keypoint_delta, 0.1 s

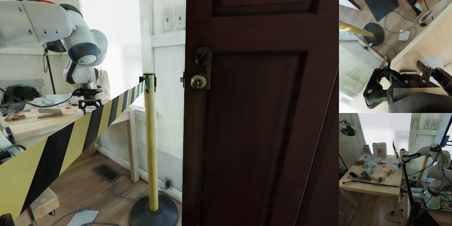R -530 324 1078, 1 100 -1, -99 1 -10, 88. Camera 325, 0 28 96, 100 1 0

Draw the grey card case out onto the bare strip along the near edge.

R483499507500500504500500504
